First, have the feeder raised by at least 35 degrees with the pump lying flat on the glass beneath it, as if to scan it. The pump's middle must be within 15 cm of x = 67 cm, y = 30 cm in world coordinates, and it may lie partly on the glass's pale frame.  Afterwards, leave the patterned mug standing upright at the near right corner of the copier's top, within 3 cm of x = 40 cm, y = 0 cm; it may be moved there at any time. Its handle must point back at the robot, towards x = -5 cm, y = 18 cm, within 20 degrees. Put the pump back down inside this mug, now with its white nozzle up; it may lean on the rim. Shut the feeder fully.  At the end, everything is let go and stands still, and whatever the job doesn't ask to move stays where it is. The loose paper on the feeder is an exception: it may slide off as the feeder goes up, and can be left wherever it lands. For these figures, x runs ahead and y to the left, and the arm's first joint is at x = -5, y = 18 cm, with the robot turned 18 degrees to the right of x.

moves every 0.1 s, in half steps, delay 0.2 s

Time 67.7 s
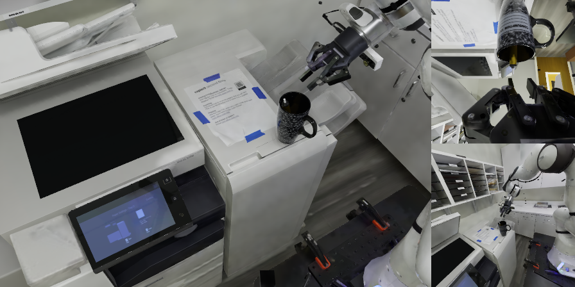C554 R556690432428559463546500411032e598596351

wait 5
R485474502500506500500
R470450500501514497500
R444418502500524496493
R424392499502532495493
R403382499500540496490
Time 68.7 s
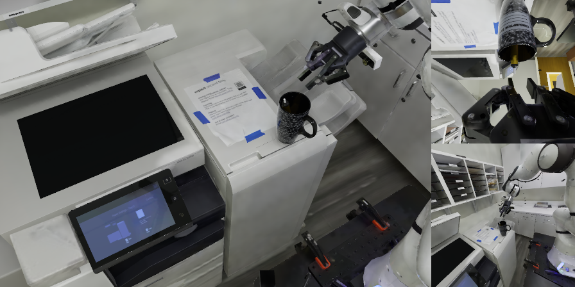C554 R553687434429562466542498409030e601595349

R388382496499544498500
R391404497500542500494
R399428499500538500500
R411450504499534498500
R437472503498526497500
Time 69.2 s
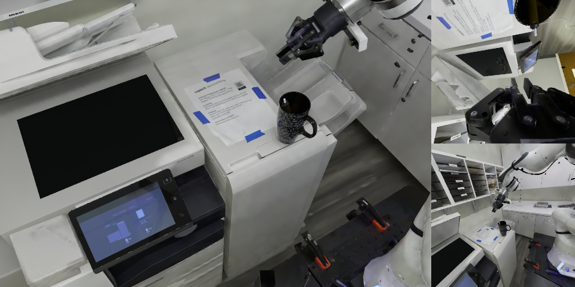C554 R532668438426565485518497402018e614592339

R436474508498526497500
R432472513500528496500
R420466517500532496500
R432468513501526497500
R431464516501526497493
